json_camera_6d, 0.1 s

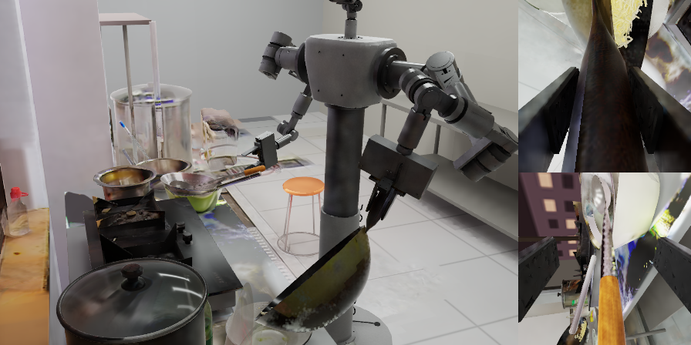R -60 -51 2496, -74 43 -53, 14 85 50, 72. L 294 94 1327, -24 83 50, -80 -46 38, 34. Base. Head -15 48. Camera 969, 0 -94 -34
{"right": {"position": [-0.060, -0.051, 2.496], "rotation": [-0.663, -0.296, 0.688, 0.138, 0.855, 0.500], "gripper": 0.072}, "left": {"position": [0.294, 0.094, 1.327], "rotation": [-0.546, 0.313, -0.777, -0.802, -0.463, 0.377], "gripper": 0.034}, "base": [0.000, 0.000, 0.000], "head": [-0.260, 0.835]}

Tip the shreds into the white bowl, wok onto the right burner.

{"right": {"position": [-0.060, -0.050, 2.496], "rotation": [-0.663, -0.296, 0.688, 0.137, 0.855, 0.500], "gripper": 0.072}, "left": {"position": [0.292, 0.092, 1.326], "rotation": [-0.544, 0.308, -0.781, -0.803, -0.461, 0.378], "gripper": 0.000}, "base": [0.000, 0.000, -0.001], "head": [-0.259, 0.833]}
